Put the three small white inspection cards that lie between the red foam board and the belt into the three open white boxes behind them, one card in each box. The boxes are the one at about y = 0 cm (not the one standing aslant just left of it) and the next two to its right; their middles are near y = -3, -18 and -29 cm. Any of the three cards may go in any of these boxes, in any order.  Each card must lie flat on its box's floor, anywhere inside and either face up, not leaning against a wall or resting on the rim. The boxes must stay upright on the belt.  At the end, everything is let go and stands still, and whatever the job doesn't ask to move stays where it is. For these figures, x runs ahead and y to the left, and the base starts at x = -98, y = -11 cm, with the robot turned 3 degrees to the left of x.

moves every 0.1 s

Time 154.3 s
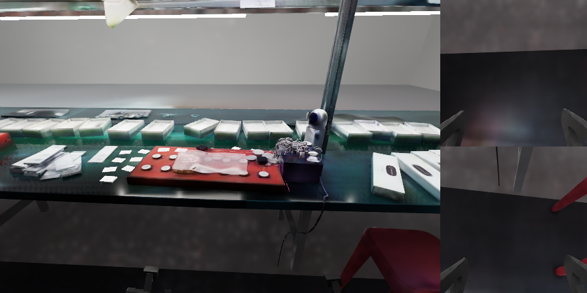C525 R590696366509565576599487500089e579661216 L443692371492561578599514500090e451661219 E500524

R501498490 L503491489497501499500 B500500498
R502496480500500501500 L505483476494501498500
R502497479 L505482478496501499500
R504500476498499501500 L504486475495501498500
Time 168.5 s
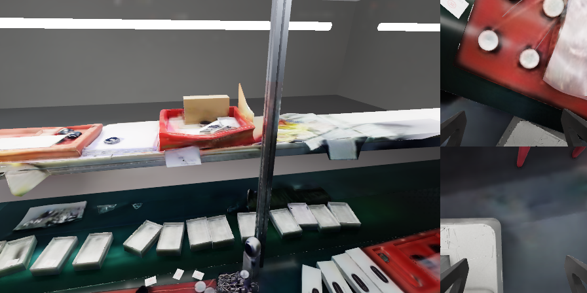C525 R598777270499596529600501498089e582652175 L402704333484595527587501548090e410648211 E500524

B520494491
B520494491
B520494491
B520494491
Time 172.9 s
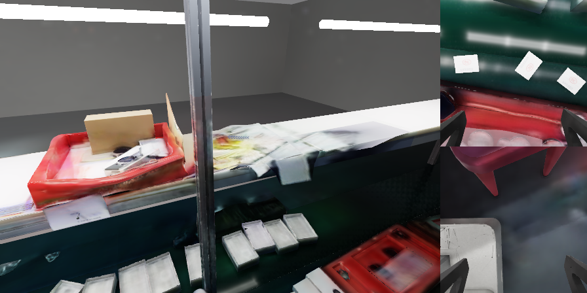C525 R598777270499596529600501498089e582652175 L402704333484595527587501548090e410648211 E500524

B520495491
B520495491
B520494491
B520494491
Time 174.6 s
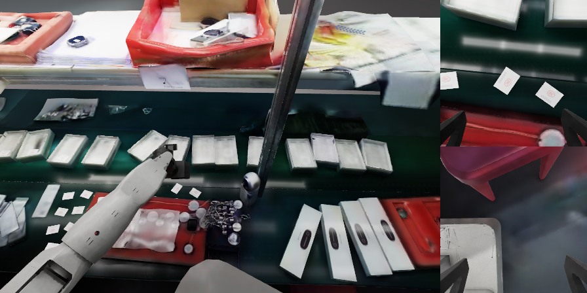C552 R601772227512596527589501455089e546647148 L453700369498595531600501505090e406643256 E526552

L492504500499499500476
L484509500499499500476
L473515501498498500487e473481508
L466518501498497501500e465475511
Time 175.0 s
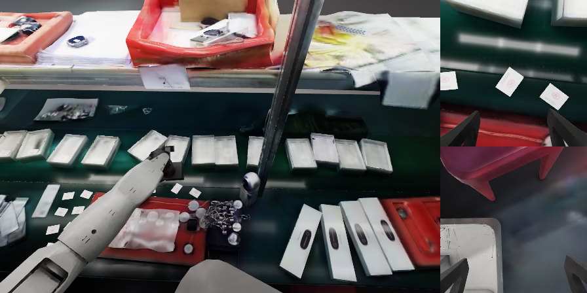C552 R601772227512596527589501455089e546647148 L449704369500596529600498508064e403641257 E526552

L466513503499498502500
L465513503500498503500
L470517500499497501500e476479509
L473517499e474476513
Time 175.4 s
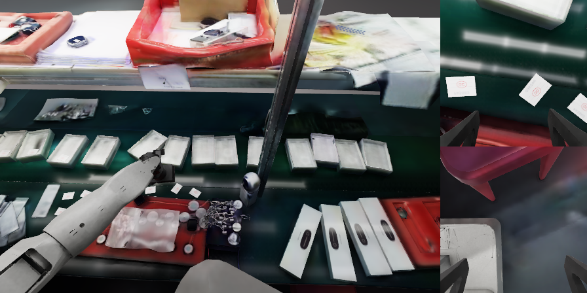C552 R601772227512596527589501455089e546647148 L440712369499596527599498510065e394635260 E526552

L466516501498498502500
L463511506500497502500
L471511503e484482511
L485507500499499500500e484481512
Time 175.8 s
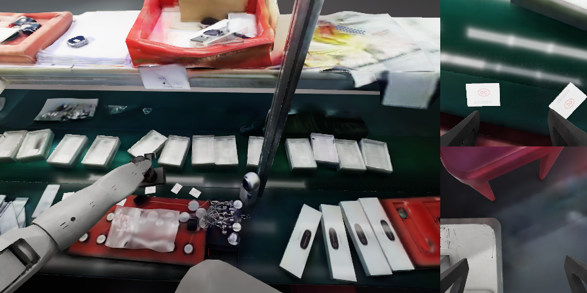C552 R601772227512596527589501455089e546647148 L429718370498597526599499513065e388629263 E526552

L484504500
L482501506500499502500
L486504503
L489504502500499500500e492487509
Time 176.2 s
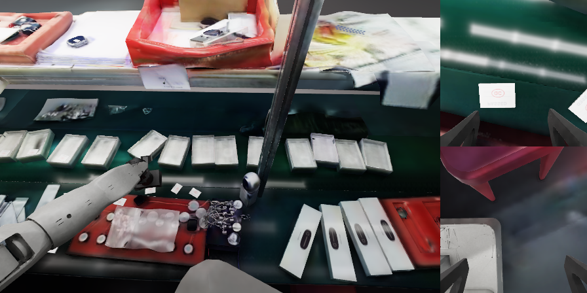C552 R601772227512596527589501455089e546647148 L424721369497597524599500514065e385626265 E526552

L491502503e490485511
L489499505
L488497507
L492499504
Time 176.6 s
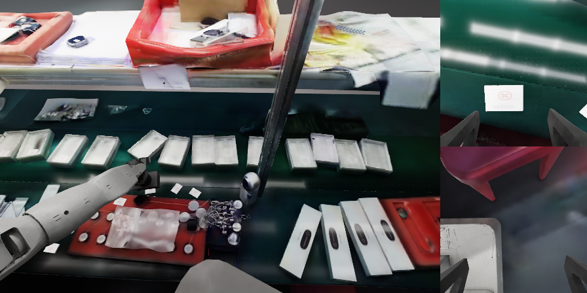C552 R601772227512596527589501455089e546647148 L422723369497597524599500514065e383623267 E526552

L493501502
L494499502e496491507
L496498502e496491506
L497495504
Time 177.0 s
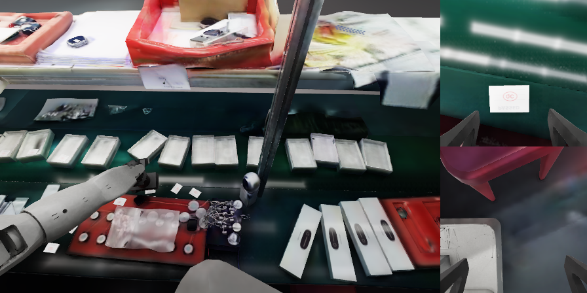C552 R601772227512596527589501455089e546647148 L420724369497597524599500514065e382621268 E526552

L498495504
L499496503
L499497503
L499497502
L500498501
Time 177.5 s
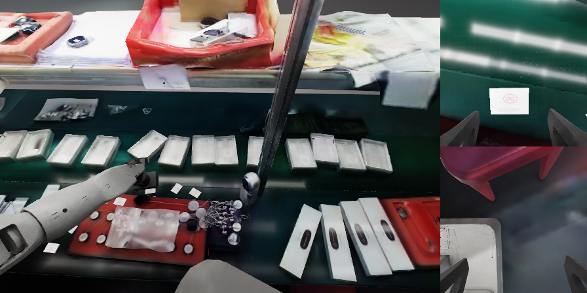C552 R601772227512596527589501455089e546647148 L420723369497597524599500514065e382621269 E526552

L500498500
L499498500
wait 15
L500501501500499500500
L499504501
L498507501
L500507501
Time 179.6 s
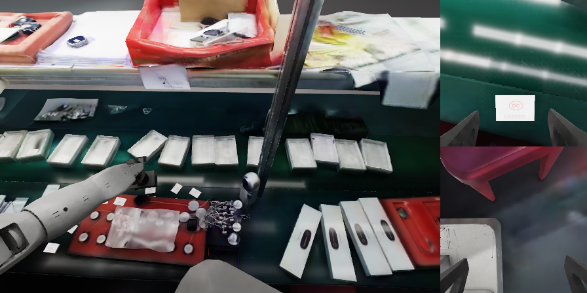C552 R601772227512596527589501455089e546647148 L418724371496597525599500515065e382621269 E526552

L500507500500499500500
L500507499e502498505
L501507499e502498505
L501506500
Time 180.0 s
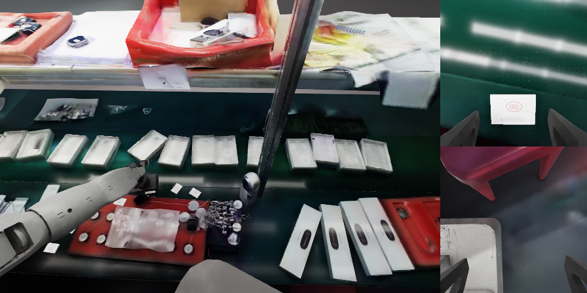C552 R601772227512596527589501455089e546647148 L419729369496597524599500516065e383622270 E526552

L499505503
L501505503
L502503501
L504504498
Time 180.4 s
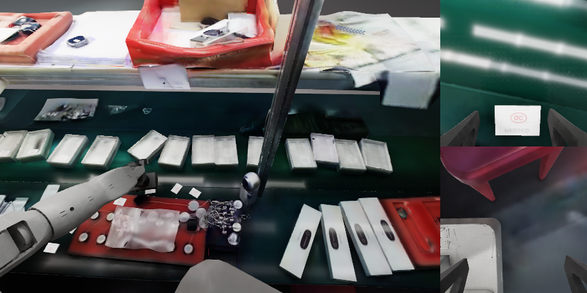C552 R601772227512596527589501455089e546647148 L418729371495597525599501516065e384623271 E526552

L502505497
L502505499
L502504499
L503504499
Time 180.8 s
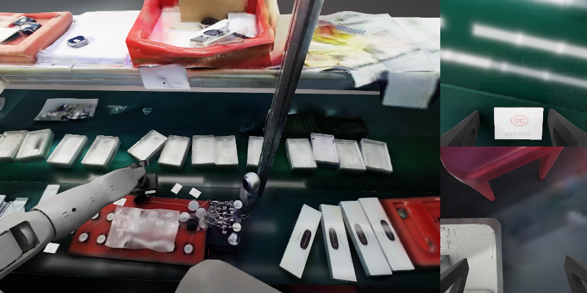C552 R601772227512596527589501455089e546647148 L417731371495597525599501516065e385623271 E526552

L503504499e501498504
L502505499e501498504
L500500500
L500500500500500500500
